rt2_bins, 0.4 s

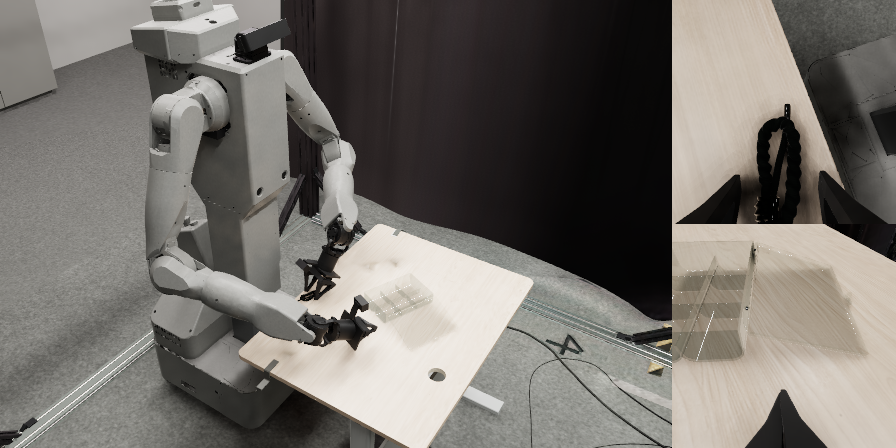R 577 -123 50, 41 82 -40, 89 -45 0, 0. L 314 -54 14, -18 -50 -85, -94 35 -1, 47. Camera 1215 -1293 1323, -45 69 -56, 84 55 0

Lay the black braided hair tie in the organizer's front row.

0 128 128 128 128 128 128 255 129 127 131 127 128 127 122
